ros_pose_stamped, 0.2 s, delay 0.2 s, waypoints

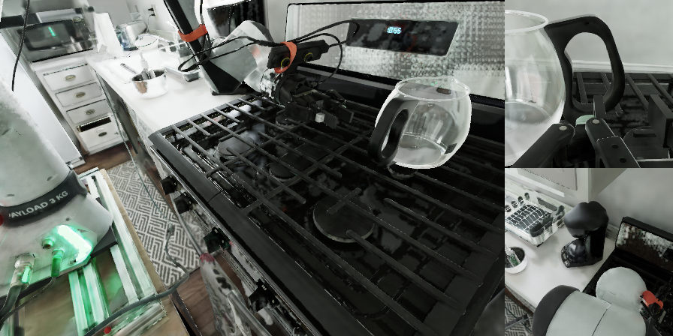R 507 -244 126, -11 -99 -11, -99 10 8, 39. Camera 125 -504 361, 43 67 -61, 79 -61 -12
pose: {position: {x: 0.5067, y: -0.2443, z: 0.1258}, orientation: {x: 0.517, y: -0.535, z: 0.425, w: 0.516}}
gripper: {position: 0.0387}

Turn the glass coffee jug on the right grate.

pose: {position: {x: 0.5011, y: -0.2480, z: 0.1281}, orientation: {x: 0.516, y: -0.536, z: 0.418, w: 0.521}}
gripper: {position: 0.0380}
